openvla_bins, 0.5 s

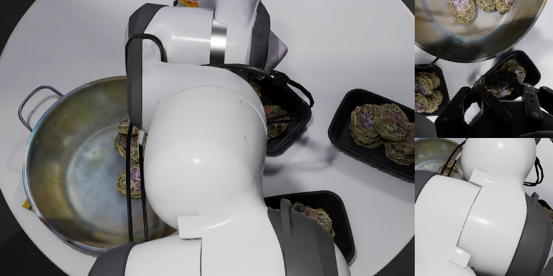R 33 -69 1122, 1 47 88, -7 -88 47, 57. Camera 1105, 0 -47 -88

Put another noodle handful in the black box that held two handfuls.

165 122 140 127 131 131 48
